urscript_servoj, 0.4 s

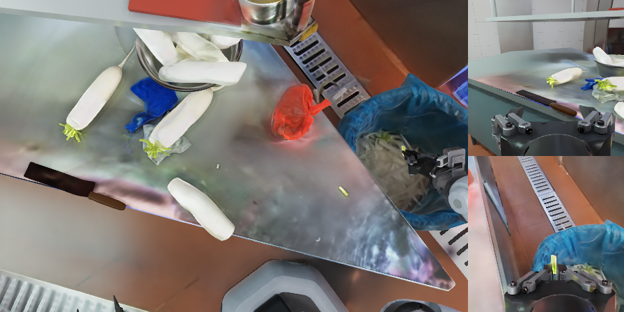R joints -156 43 106 122 96 -38 10, 250 -584 59, 53 -21 -82, -38 -92 -2, 7. L joints 100 -63 -73 -136 -41 34 22, 412 321 187, 92 -27 -27, -28 -96 1, 90. Camera 323 -23 1260, 17 -12 -98, -59 -81 0
servoj([-2.7165, 0.7515, 1.8430, 2.1263, 1.6814, -0.6592, 0.1749]) # right
rq_move(235) # right
servoj([1.7516, -1.0943, -1.2659, -2.3774, -0.7099, 0.5917, 0.3840]) # left
rq_move(0) # left

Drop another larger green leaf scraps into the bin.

servoj([-2.7402, 0.7676, 1.7777, 1.7912, 1.3577, -0.4237, -0.3305]) # right
rq_move(255) # right
